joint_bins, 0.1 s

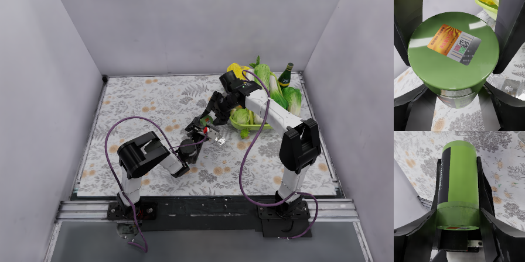R joints 30 105 94 -49 -22 59, 328 -10 180, 20 55 -81, -31 -75 -58, 49. L joints -54 112 35 83 -34 36, 351 19 127, 94 -33 9, -24 -81 -54, 49. Camera -197 11 943, 52 3 -85, 0 -100 -3

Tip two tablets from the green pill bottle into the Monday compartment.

129 130 132 126 129 116 20 128 128 128 127 128 128 17
